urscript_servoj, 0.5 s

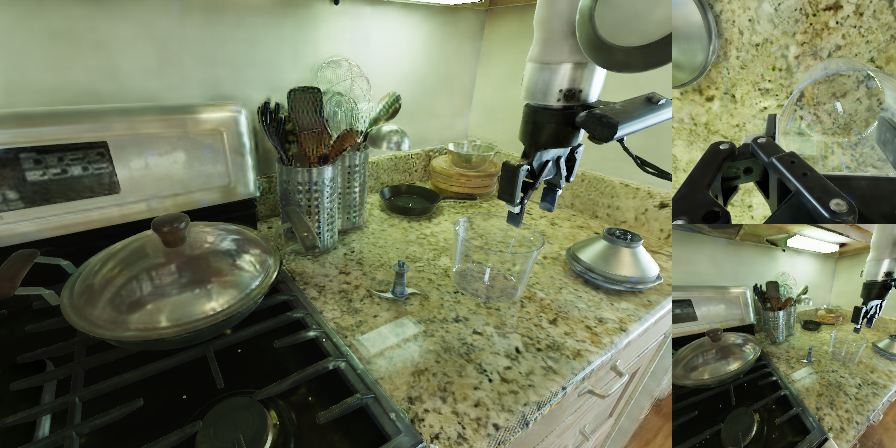R joints -10 -2 14 -142 -8 140 10, 473 17 143, 1 -10 -100, 0 100 -10, 73. Camera 197 504 366, 79 -42 -45, -47 -88 0
servoj([-0.1772, -0.0380, 0.2496, -2.4705, -0.1381, 2.4469, 0.1690])
rq_move(44)

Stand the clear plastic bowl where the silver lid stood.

servoj([-0.1002, 0.0924, 0.3104, -2.3194, -0.2262, 2.3781, 0.3744])
rq_move(46)
